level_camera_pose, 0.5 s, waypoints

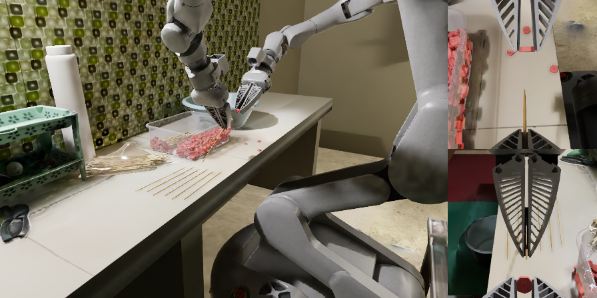R 54 233 1005, -43 57 -70, -85 0 52, 12. L 5 268 932, 30 82 48, 85 1 -53, 1. Camera 390, 0 35 94, 100 0 0
R513558501457557430415500552012 L501567483530582548585501447001

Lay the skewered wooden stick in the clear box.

R513558501457557430415500552005 L504567486530582549585500447000
